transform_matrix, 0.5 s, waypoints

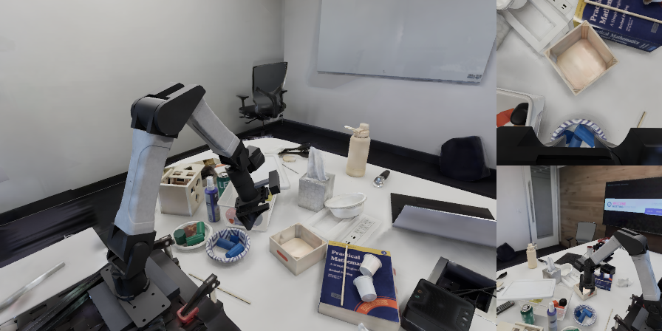R 371 17 130, 25 -27 -93, -77 -64 -2, 45. Camera -105 -469 663, 63 63 -44, 69 -72 -4
matrix: 0.591 -0.766 0.251 0.371 -0.719 -0.642 -0.266 0.017 0.365 -0.023 -0.931 0.130; gripper: 0.045

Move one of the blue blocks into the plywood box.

matrix: 0.291 -0.938 0.189 0.330 -0.877 -0.340 -0.340 0.107 0.383 -0.066 -0.921 0.099
